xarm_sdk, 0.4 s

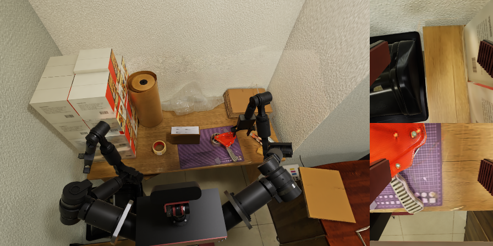R 446 -444 129, 0 -1 -100, -4 -100 1, 86. L 316 517 220, 9 44 -89, 99 -8 7, 86. Camera -192 -25 1292, 56 -4 -83, -11 -99 -3
right.set_servo_cartesian([445.6, -444.5, 129.4, 179.4, -0.1, -2.2])
right.set_gripper_position(850)
left.set_servo_cartesian([315.6, 516.6, 219.6, 175.8, -26.4, 87.2])
left.set_gripper_position(850)

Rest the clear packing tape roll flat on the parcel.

right.set_servo_cartesian([445.5, -444.4, 129.2, 179.5, 0.0, -2.2])
left.set_servo_cartesian([306.2, 497.4, 196.5, 179.0, -34.5, 75.7])
